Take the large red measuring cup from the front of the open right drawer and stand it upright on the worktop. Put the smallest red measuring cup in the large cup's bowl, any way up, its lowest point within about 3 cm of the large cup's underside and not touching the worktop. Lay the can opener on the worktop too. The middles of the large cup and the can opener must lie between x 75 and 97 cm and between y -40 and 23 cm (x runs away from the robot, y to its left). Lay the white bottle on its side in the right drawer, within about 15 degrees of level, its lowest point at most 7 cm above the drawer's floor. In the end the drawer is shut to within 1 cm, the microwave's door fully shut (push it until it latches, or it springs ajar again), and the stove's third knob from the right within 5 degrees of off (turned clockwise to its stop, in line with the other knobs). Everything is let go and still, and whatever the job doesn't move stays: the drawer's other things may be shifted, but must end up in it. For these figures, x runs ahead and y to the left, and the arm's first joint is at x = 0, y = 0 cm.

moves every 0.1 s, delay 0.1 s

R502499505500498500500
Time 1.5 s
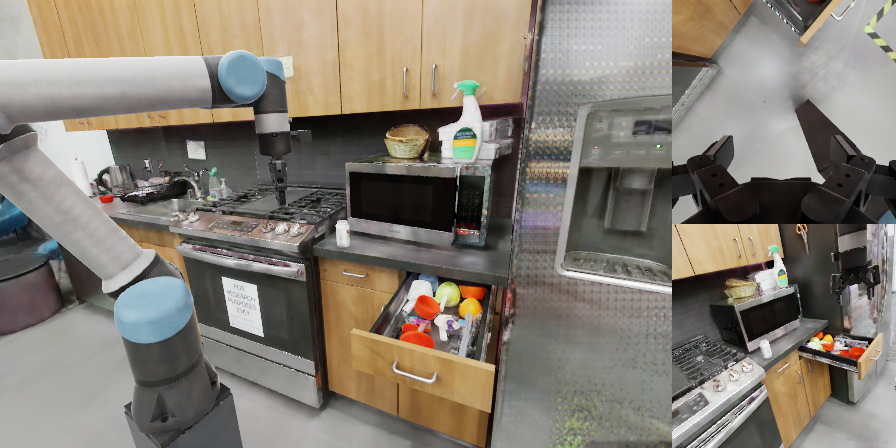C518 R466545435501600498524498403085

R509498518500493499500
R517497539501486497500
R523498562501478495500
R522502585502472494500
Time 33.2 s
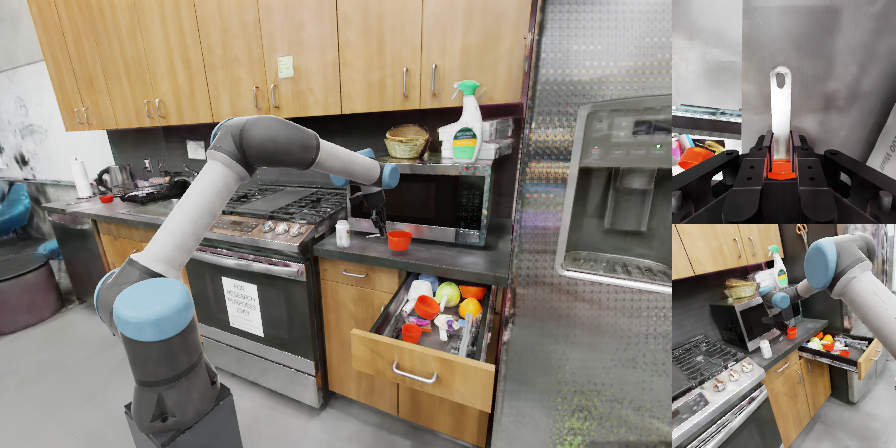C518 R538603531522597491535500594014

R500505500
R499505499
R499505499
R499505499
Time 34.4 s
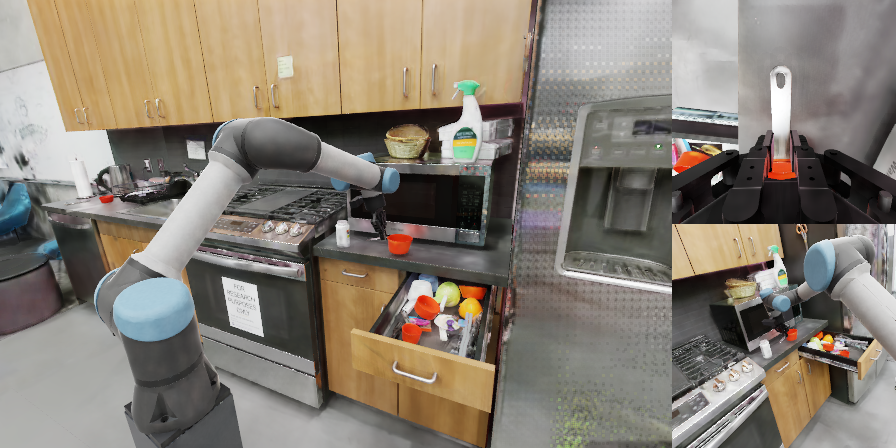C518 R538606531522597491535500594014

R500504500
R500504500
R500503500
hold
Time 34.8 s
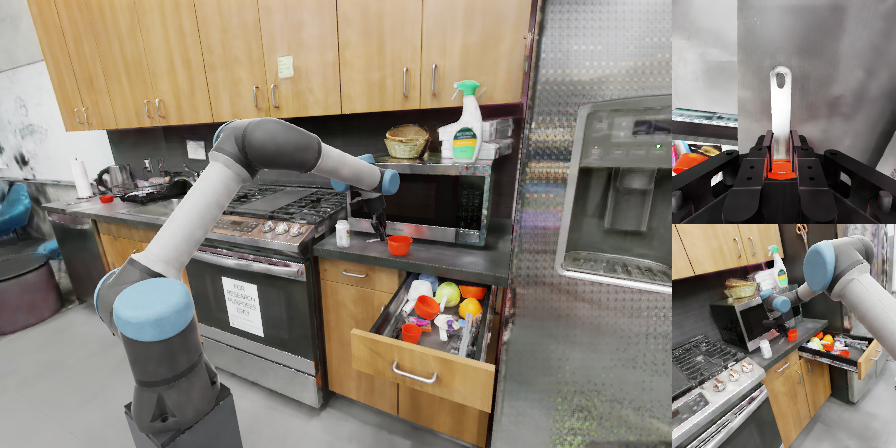C518 R538607531522597491535500594014

hold
hold
R499501499500500500516
R499501499500500500516
R499501499500500500516
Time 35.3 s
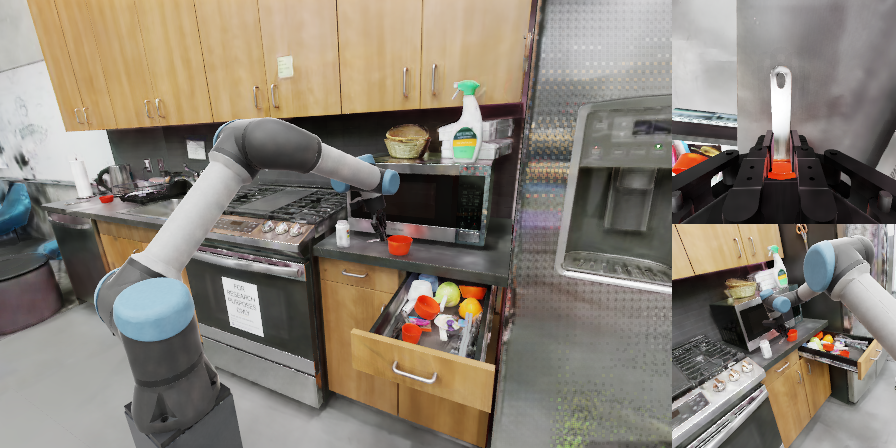C518 R538607531522597492535500594023

R500500500500500500507
hold
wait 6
R500481498
R500463496
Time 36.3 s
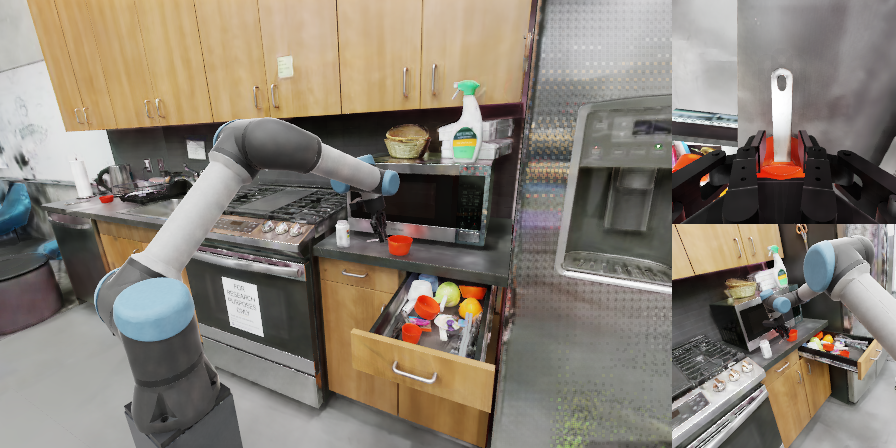C518 R538607531522597491535500594030

R501454485502505501500
R501457476503511501500
R502461466504516501495
R501463464503517501495
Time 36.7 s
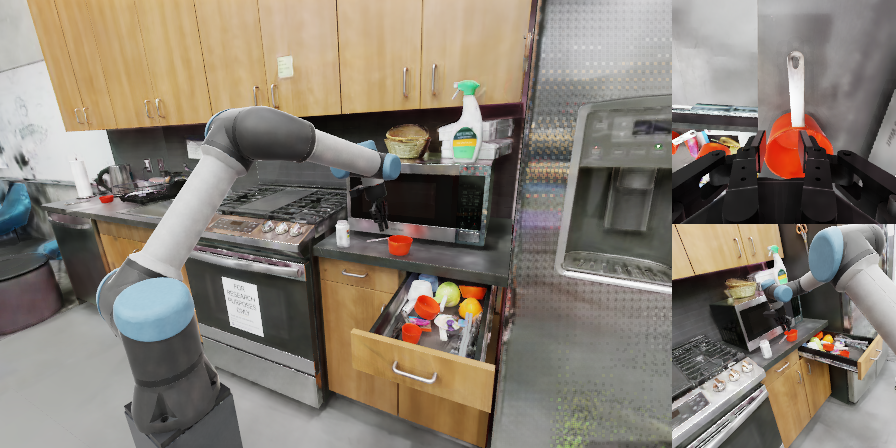C518 R538592523519598491545499589029

R501476475502511501500
R500488489501504500500
R501497499
R501497500
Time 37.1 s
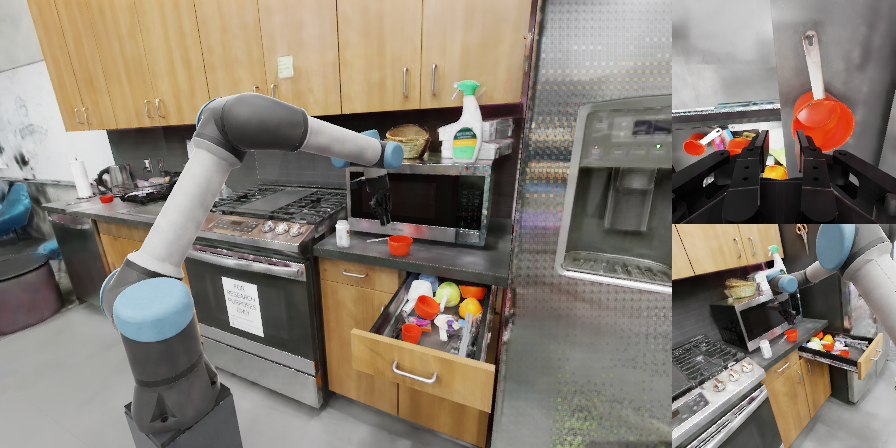C518 R538587517518598491553498585025

R501496500
R500497500
R500497500
R500498500
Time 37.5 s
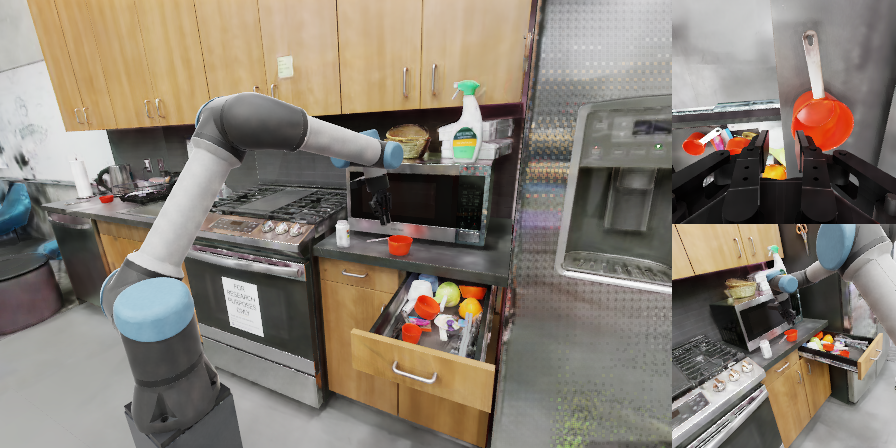C518 R538586517518598491553498585025

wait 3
R503504495501502500500
R510516479502508501500
R519533457503516502500
R523548434505524503500
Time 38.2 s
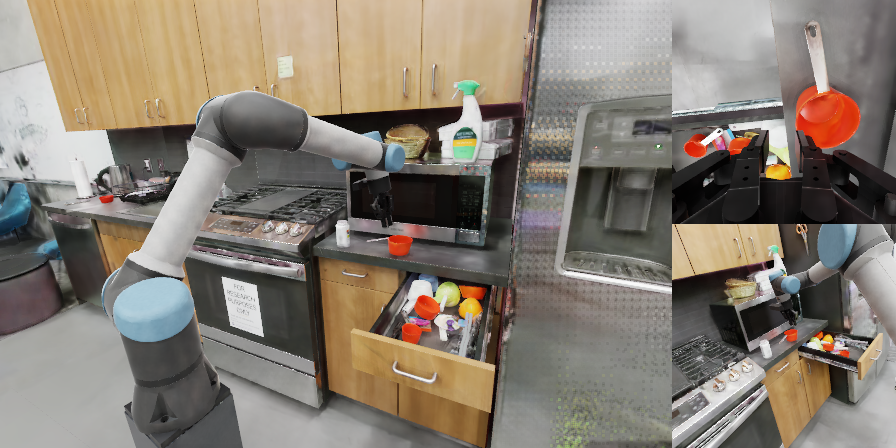C518 R542591511516598492560497580025

R522558418506530503500
R514562405507533504500
R504562401507535504500
R493558402507535504500
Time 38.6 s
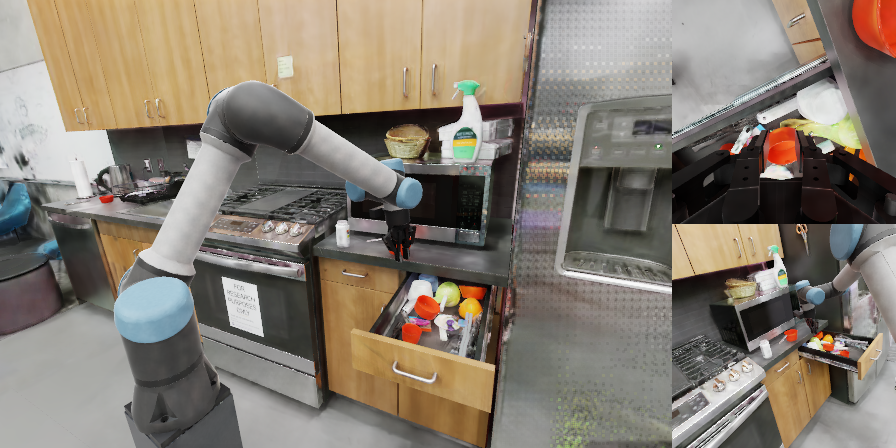C518 R548613478509599495587495549025

R484550411506533503500
R478541424506528503500
R478530442505522502500
R484518465503514501500
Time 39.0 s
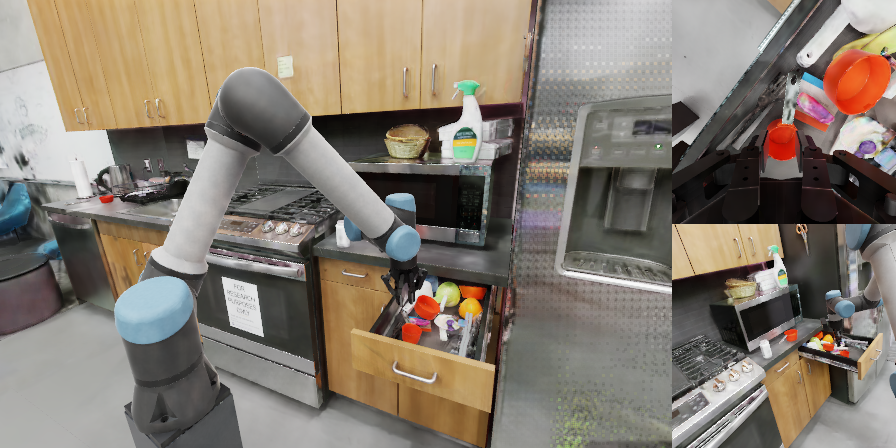C518 R542629449504600500599496514025

R493507485501506501500
R498502497
hold
hold
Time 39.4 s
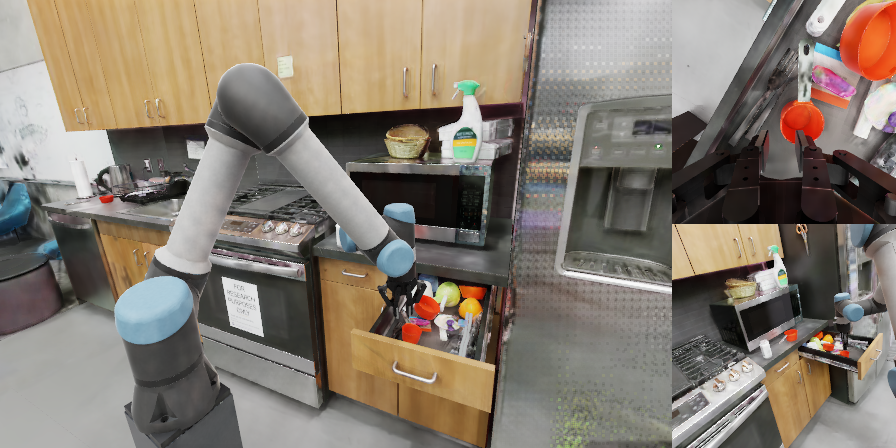C518 R540631445503600500600496508025

hold
R499507500
R499512500
R499516500
R499516500
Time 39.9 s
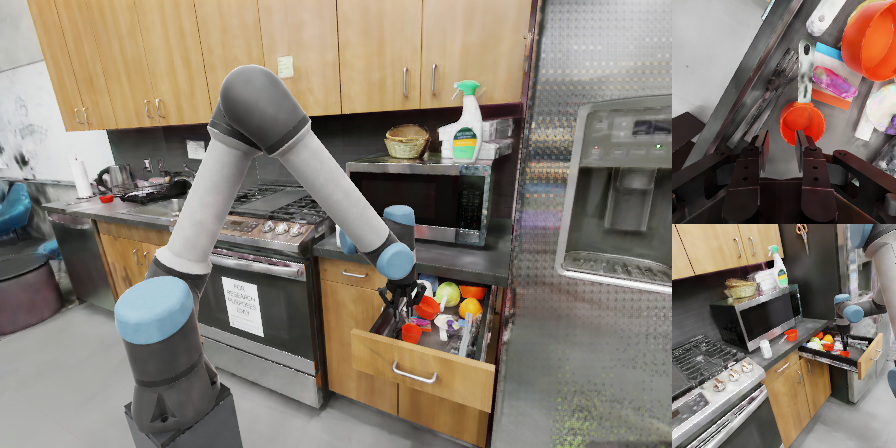C518 R540634445504600500600496508025

R499515500
R498514500
R498511499
R498511499
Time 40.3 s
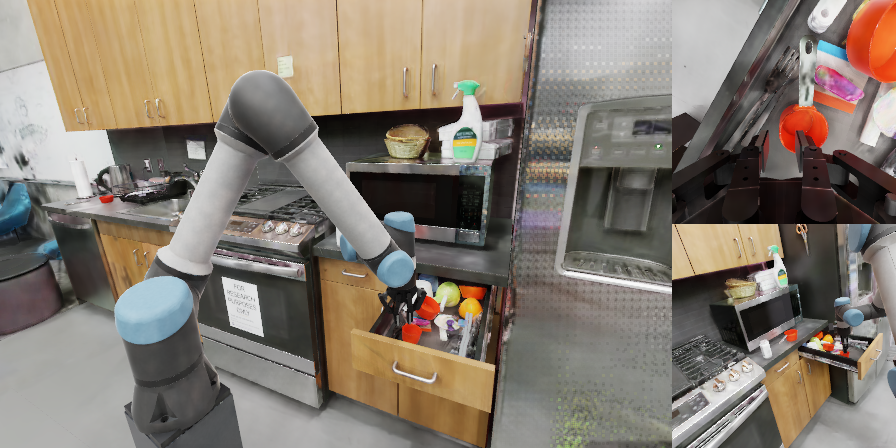C518 R540638445504600501600496508025

R498511500
R498511500
R498510500
R498509500
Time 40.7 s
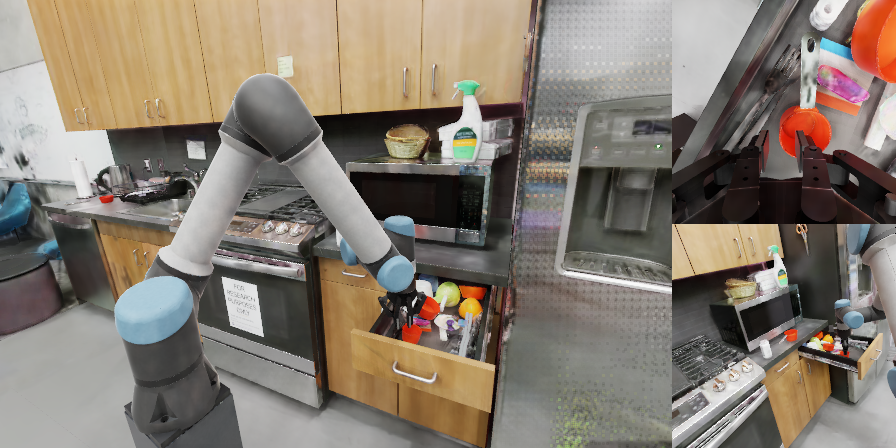C518 R540640445504600501600496508025

R498509500
R498509500
R498508500
R498507500
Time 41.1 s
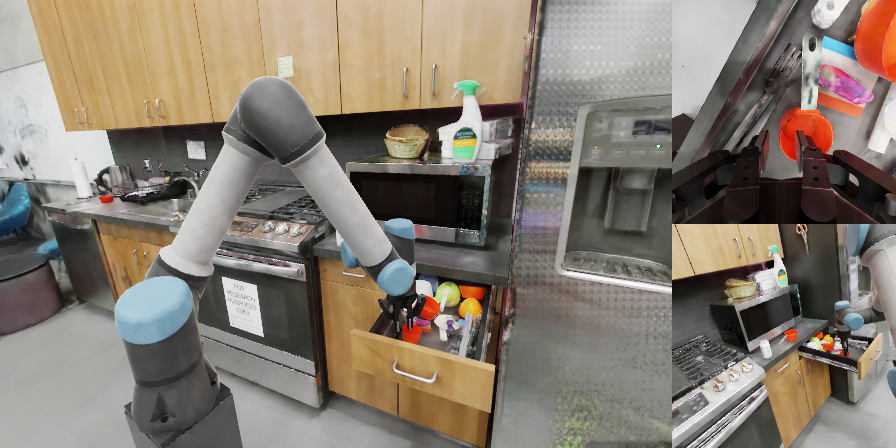C518 R540642445504600500600496508025

R498507500
R498507500
R498507500
R498506500
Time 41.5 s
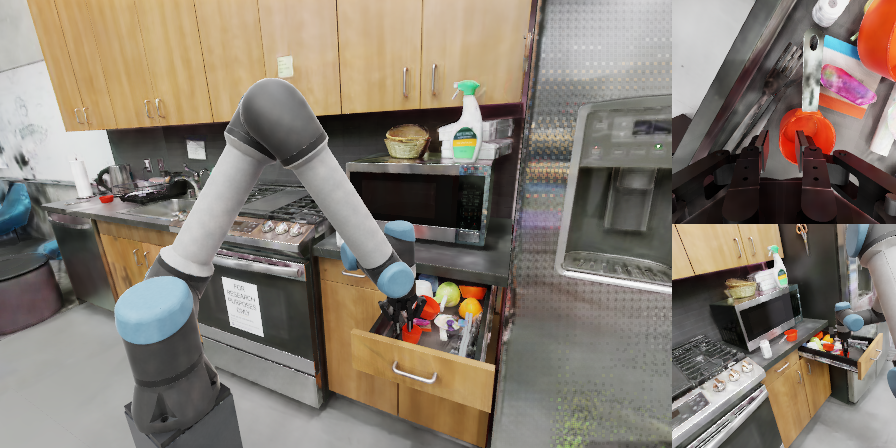C518 R540643445504600500600496508025

R498506500
R498506500
R498506500
R499506500
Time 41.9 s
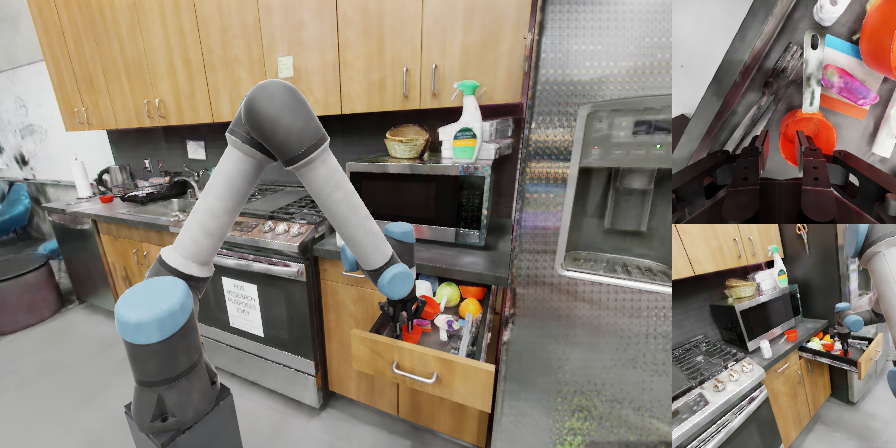C518 R540644445504600500600496508025

R499506500
R499507500
R499506500
R499505500
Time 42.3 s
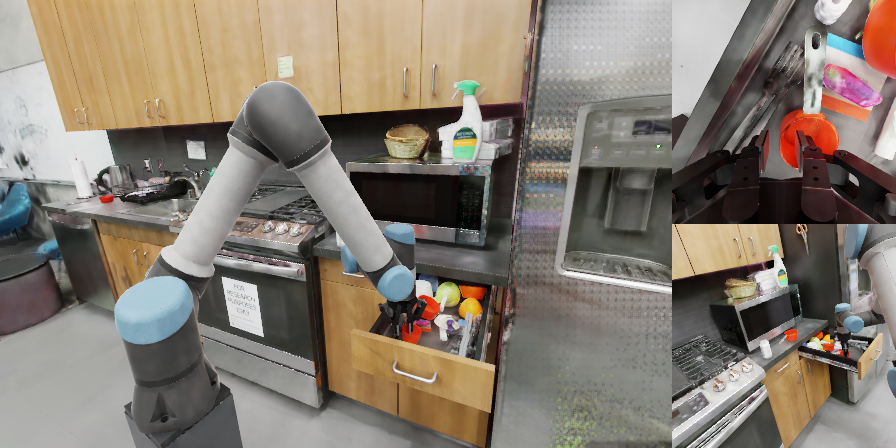C518 R540645445504600500600496508025

R499504500
R499504500
R499502500
hold
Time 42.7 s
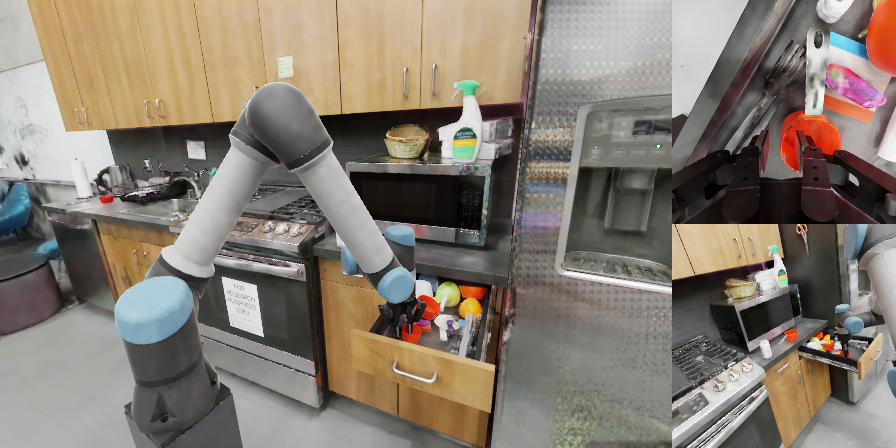C518 R540646445503600500600497508025

hold
hold
R500500500500500500475
R500500500500500500475
R500500500500500500477
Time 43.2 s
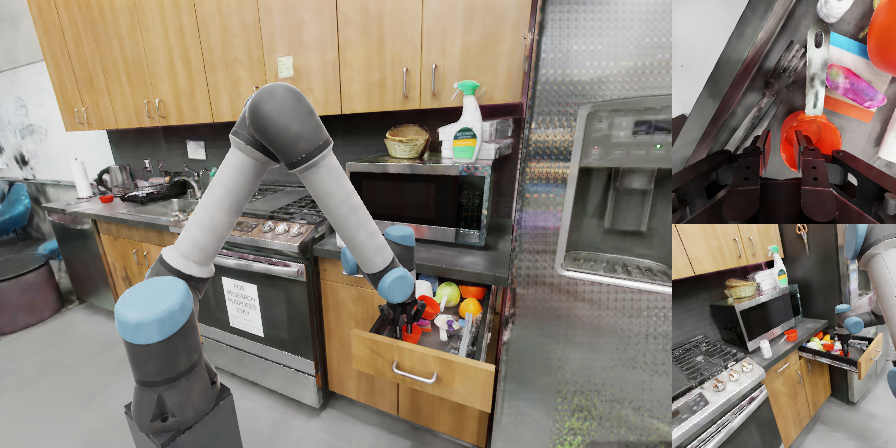C518 R540646445503600500600497508008

R500500500500500500491
R500500500500500500494
R500500500500500500494
R500500500500500500494
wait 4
R500478500
R500455501
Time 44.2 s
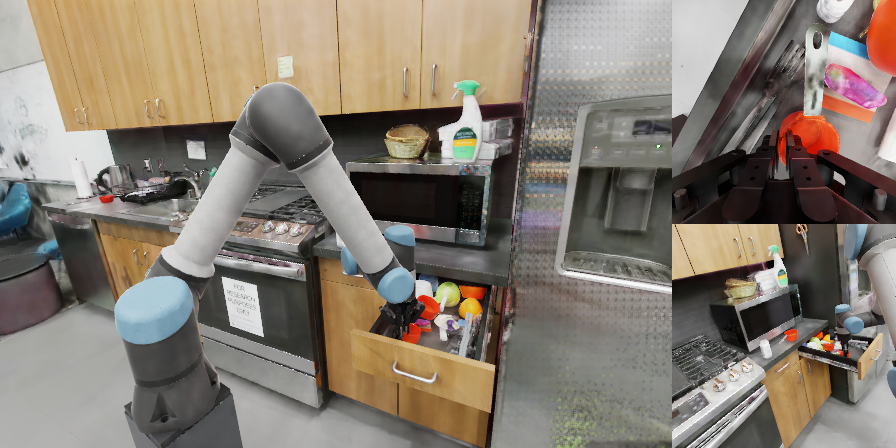C518 R540645445503600500600497508006

R501439508501499500494
R503439514502497500494
R505443526504493500494
R506446533505490500494
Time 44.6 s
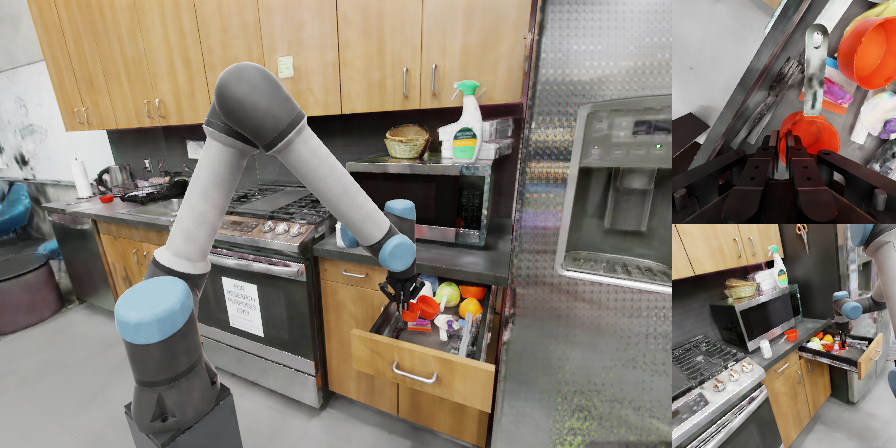C518 R540624449502600502599498512006

R506449540506489500494
R506449540506489501494
R506449541507489501494
R506450541507488501494
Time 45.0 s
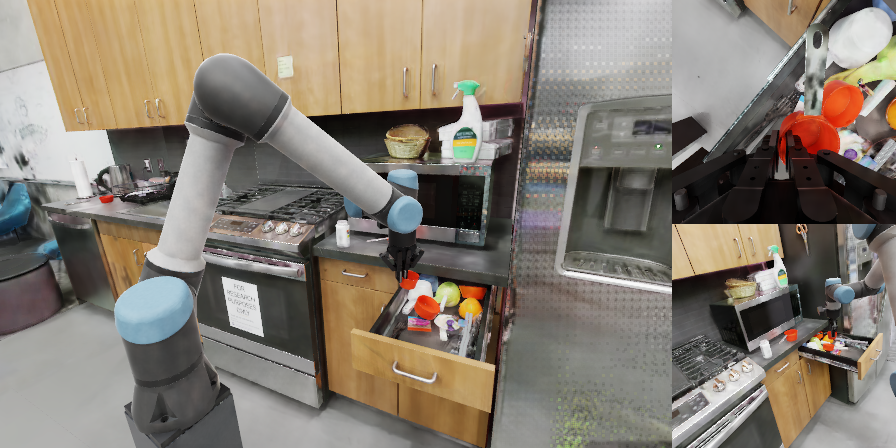C518 R542605465499599511596498527006

R506450541507488500494
R506449541506488500494
R503466526504493500494
R501483512501497500494
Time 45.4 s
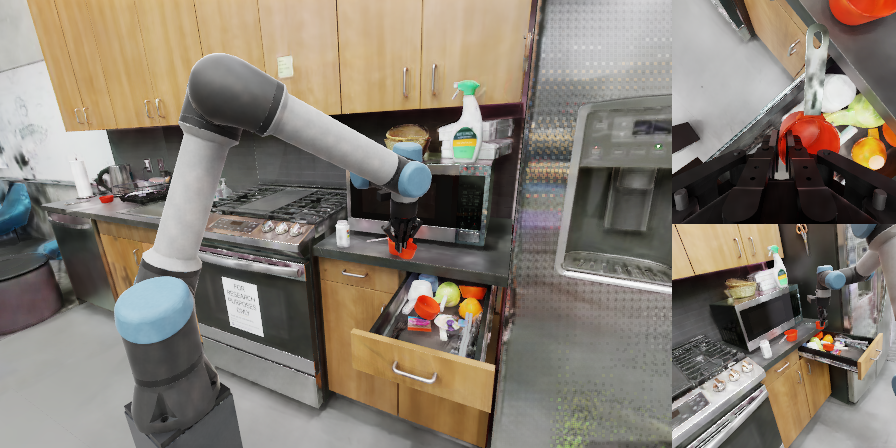C518 R544591477496598517592497539006

R500497500
R500497500
R500498500
R500498500
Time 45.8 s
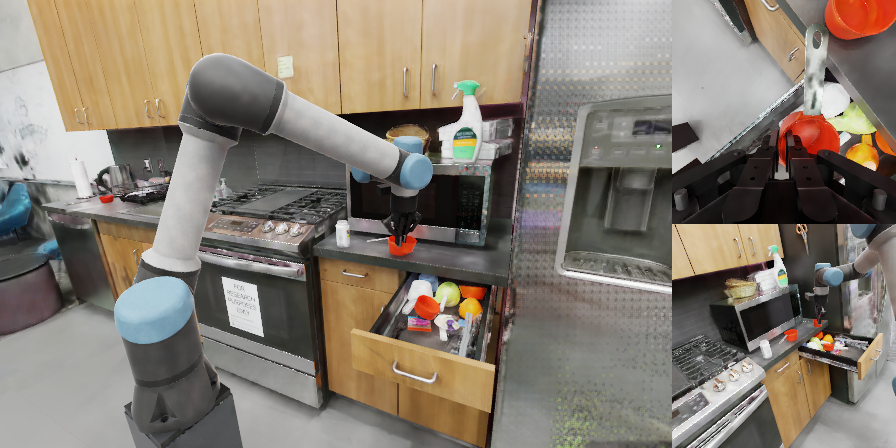C518 R544590477496598517592497539006

R500498500
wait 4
R502499506
R508499523
R515501546
R518504566
R516508578
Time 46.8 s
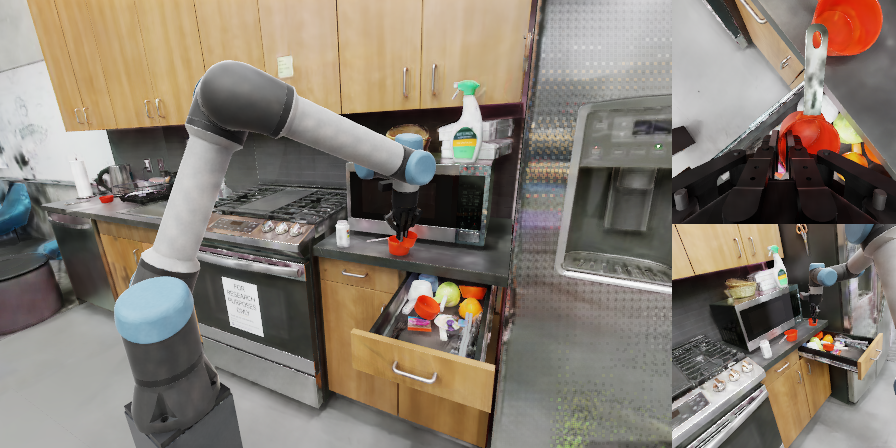C518 R548589491497598517592496539006

R510511583
R504514578
R500514564
R498512542
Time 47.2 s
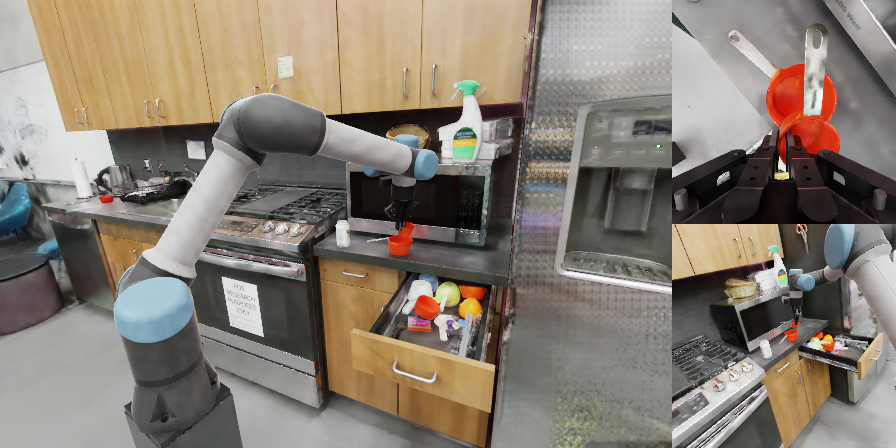C518 R550592520497598517592496539006

R498508519
R499505504
R500504500
R501504500
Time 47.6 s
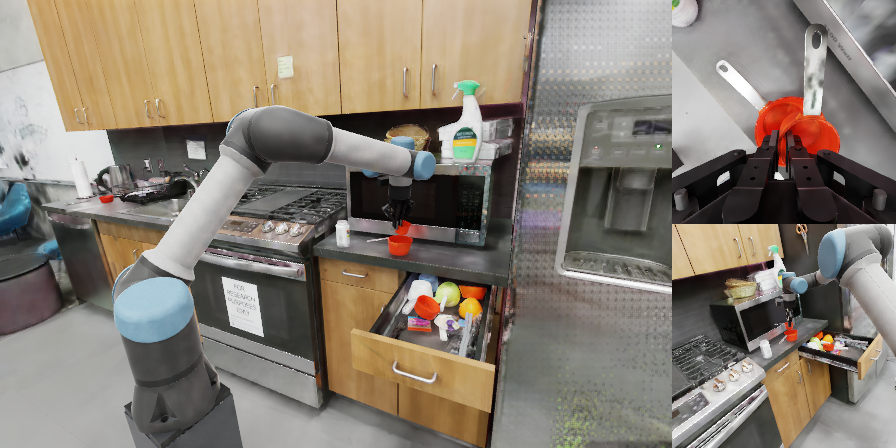C518 R550593525497598517592496539006

R501504500
R501503499
hold
hold
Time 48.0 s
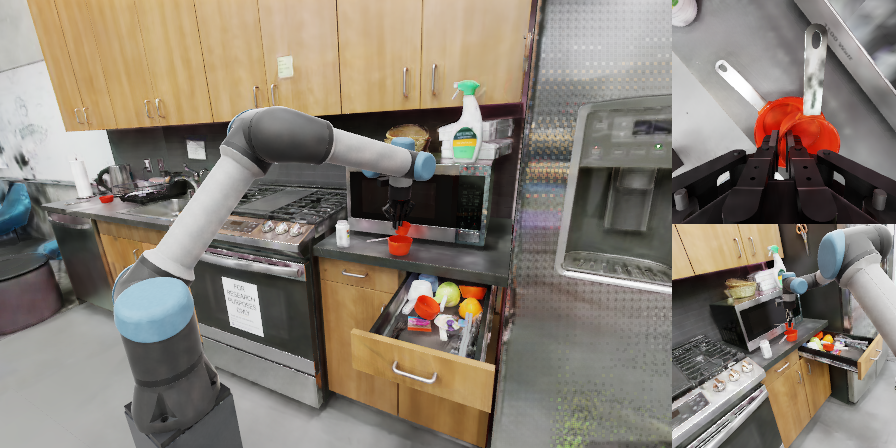C518 R550594525497598517592497539006

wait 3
R500506500
R499511500
R499514500
R499513500
R499512500
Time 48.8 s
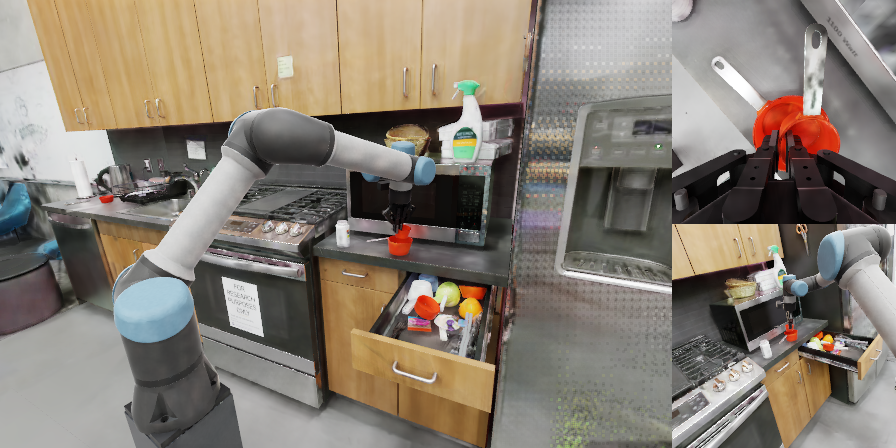C518 R550598524497598517592497539006

R499511500
R499509500
R499508500
R499507500
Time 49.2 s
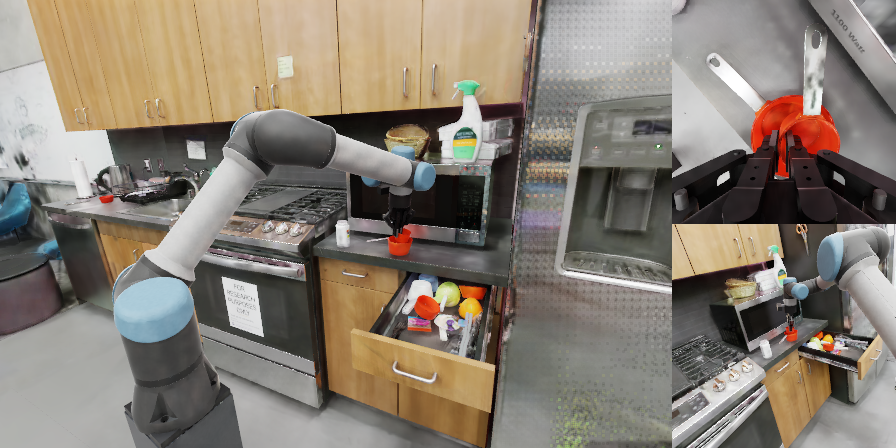C518 R550601524497598517592497539006

R499507500
R499507501
R499507501
R499507500
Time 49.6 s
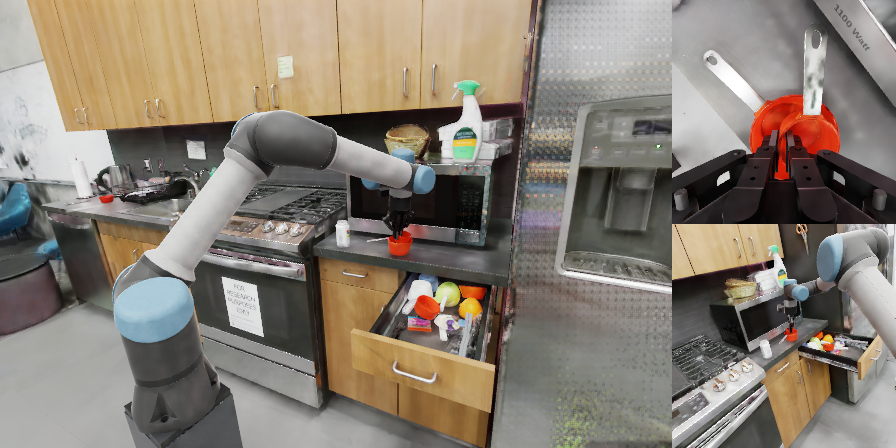C518 R550604524497598517592497539006

R498506500
R498505500
R499504501500501500494
R499504501
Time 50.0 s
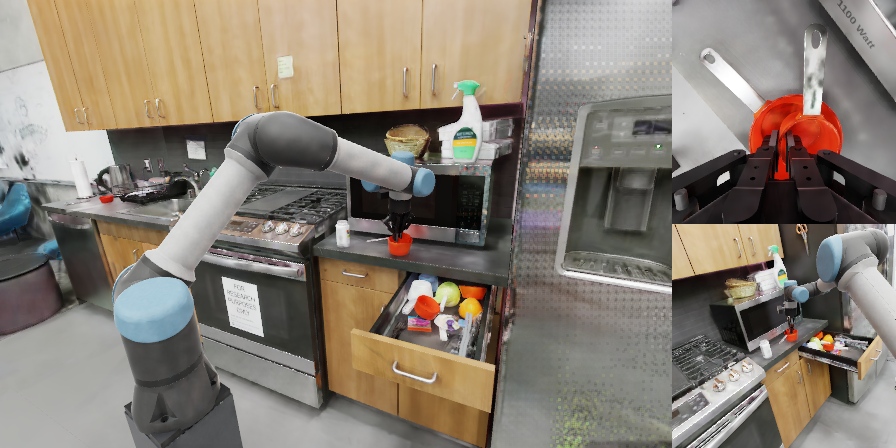C518 R550605524497598517592497538006

R499504501
R498504500
R499504500
R499504500
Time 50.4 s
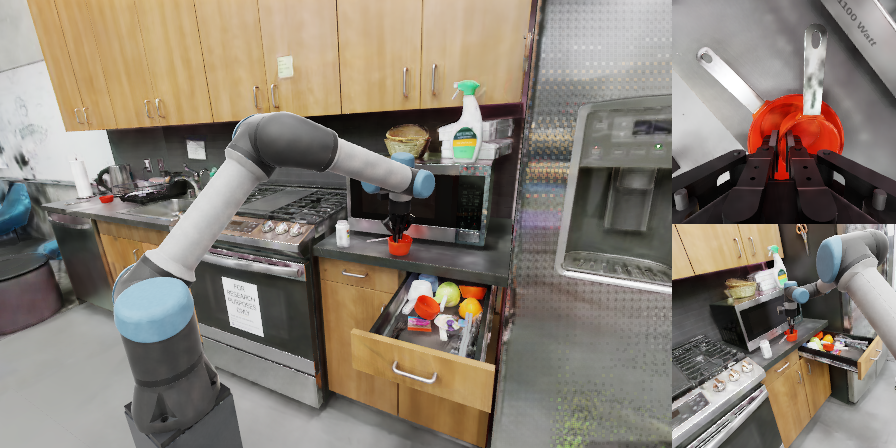C518 R549606524497598517592497538006

R499503501
R499503501
R499503501
R499504501
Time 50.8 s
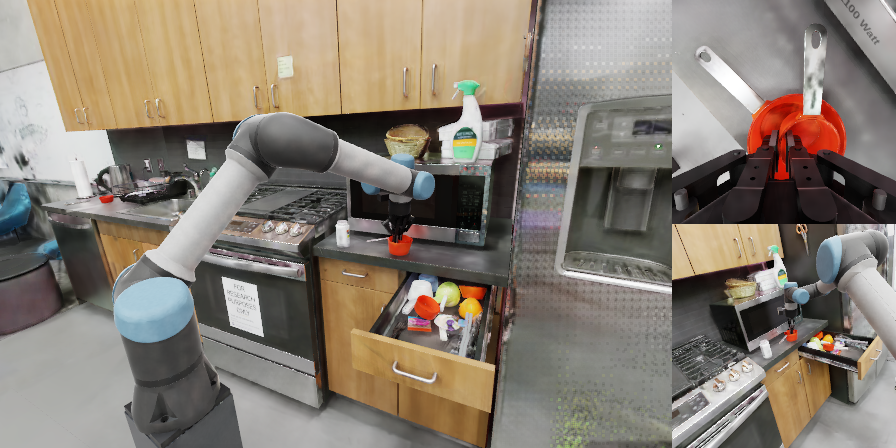C518 R550607524497598517592497538006

R499504501
R498504501
R498502500
R498501500
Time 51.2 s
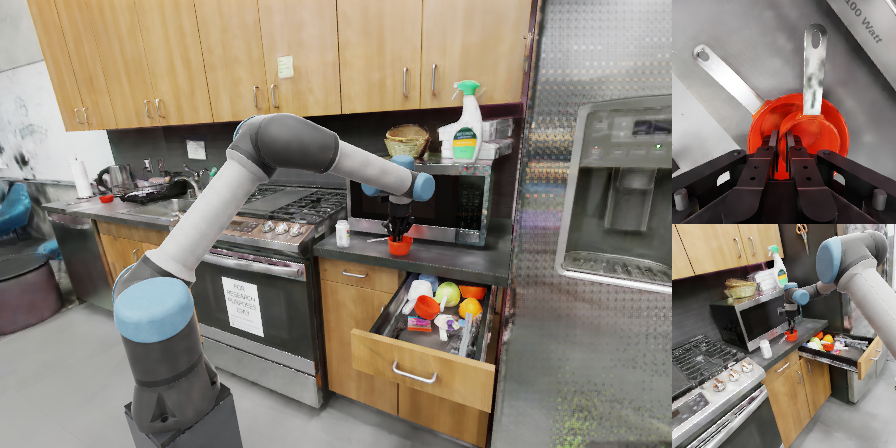C518 R549608524497598517592497538006

hold
hold
hold
R500499501501500500514
R500499501501500500507
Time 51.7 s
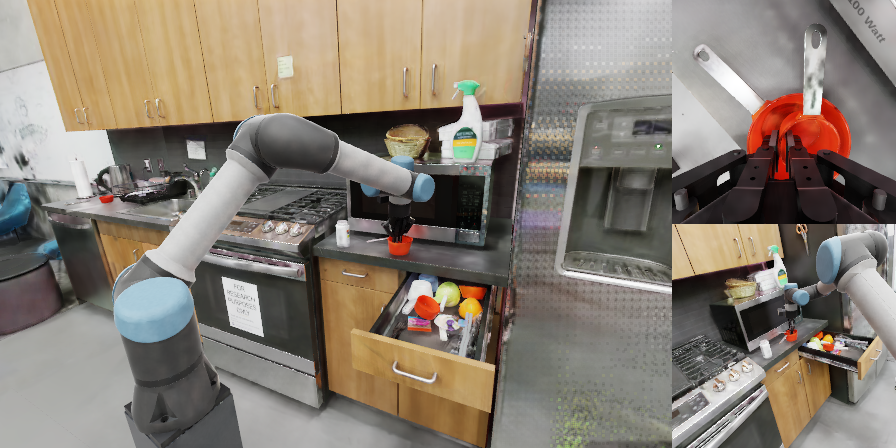C518 R549608524497598517592497538006

R500499500500500500507
hold
hold
hold
